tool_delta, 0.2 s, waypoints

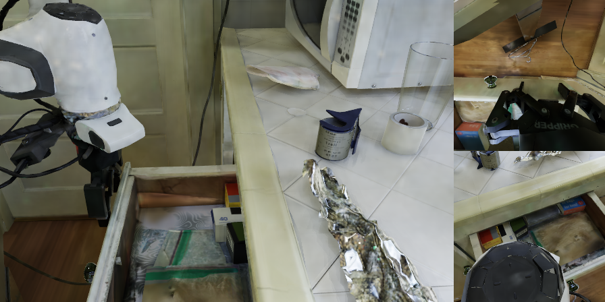R -210 446 487, -3 100 0, -6 0 100, 88. Camera 319, 0 55 83, 100 0 0

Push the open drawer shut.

R448493499500484499499
